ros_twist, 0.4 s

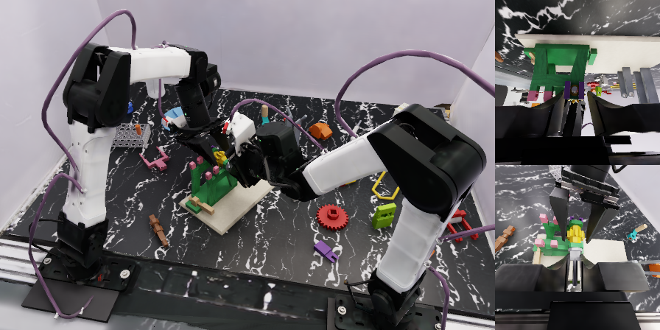R 267 44 108, 53 76 -37, 84 -50 20, 20. L 298 89 104, -24 -31 -92, 86 -52 -5, 47. Camera -351 -97 716, 71 13 -69, 18 -98 0

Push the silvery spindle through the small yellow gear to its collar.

right_twist: {linear: {x: 0.000, y: 0.000, z: -0.001}, angular: {x: 0.00, y: 0.00, z: 0.00}}
right_gripper: {position: 0.000}
left_twist: {linear: {x: 0.001, y: 0.000, z: 0.001}, angular: {x: 0.00, y: 0.00, z: 0.00}}
left_gripper: {position: 0.046}
